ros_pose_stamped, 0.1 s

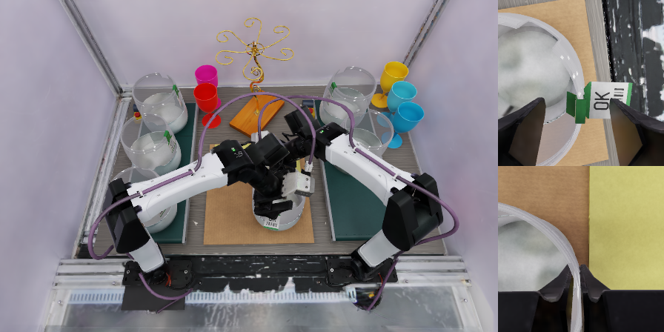R 274 -42 160, 6 70 -71, 100 1 9, 8. L 139 -49 191, -17 -57 -81, -98 16 10, 60. Camera -169 8 955, 49 2 -87, -1 -100 -2
right_pose: {position: {x: 0.2737, y: -0.0422, z: 0.1602}, orientation: {x: -0.639, y: -0.669, z: -0.295, w: 0.239}}
right_gripper: {position: 0.0076}
left_pose: {position: {x: 0.1392, y: -0.0494, z: 0.1912}, orientation: {x: 0.627, y: -0.714, z: 0.164, w: 0.264}}
left_gripper: {position: 0.0599}

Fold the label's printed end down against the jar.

right_pose: {position: {x: 0.2737, y: -0.0422, z: 0.1602}, orientation: {x: -0.639, y: -0.669, z: -0.295, w: 0.240}}
right_gripper: {position: 0.0000}
left_pose: {position: {x: 0.1329, y: -0.0510, z: 0.1644}, orientation: {x: 0.630, y: -0.722, z: 0.139, w: 0.249}}
left_gripper: {position: 0.0596}
